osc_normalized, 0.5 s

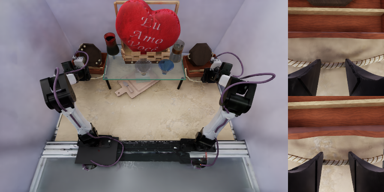R 465 -420 52, 74 10 -67, 11 -99 -4, 47. L 448 453 53, 78 -4 -62, -3 -100 3, 47. Camera -144 12 857, 48 1 -88, 4 -100 1

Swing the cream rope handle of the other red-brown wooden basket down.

[0.038, 0.000, -0.223, 0.001, -0.081, 0.011, -0.02, 0.010, -0.010, 0.242, -0.013, -0.019, 0.007, -0.01]
